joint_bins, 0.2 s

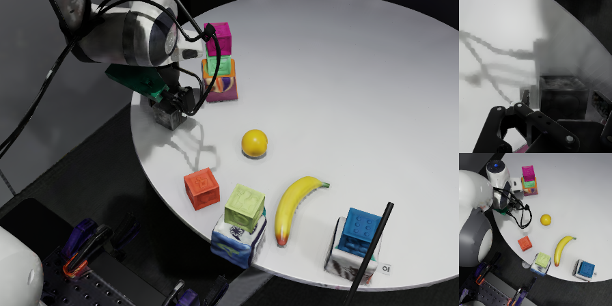R joints 11 33 8 -122 -9 155 26, 531 197 26, -1 1 -100, -1 100 1, 88. Camera 17 -341 754, 53 37 -77, 58 -82 0

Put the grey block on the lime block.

129 128 127 128 128 128 129 219
